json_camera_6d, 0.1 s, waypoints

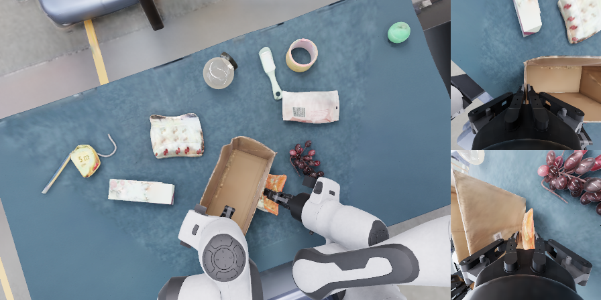R 140 129 889, -51 -15 85, 79 31 53, 34. L -13 202 808, -3 10 99, 38 -92 10, 5. Camera 952, 0 -7 -100
{"right": {"position": [0.140, 0.129, 0.889], "rotation": [0.340, -0.940, 0.039, 0.793, 0.309, 0.525], "gripper": 0.034}, "left": {"position": [-0.013, 0.202, 0.808], "rotation": [-0.926, -0.377, 0.006, 0.376, -0.921, 0.104], "gripper": 0.005}}

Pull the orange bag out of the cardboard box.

{"right": {"position": [0.134, 0.122, 0.892], "rotation": [0.341, -0.939, 0.051, 0.780, 0.313, 0.542], "gripper": 0.034}, "left": {"position": [-0.007, 0.203, 0.809], "rotation": [-0.920, -0.391, 0.021, 0.391, -0.915, 0.101], "gripper": 0.000}}
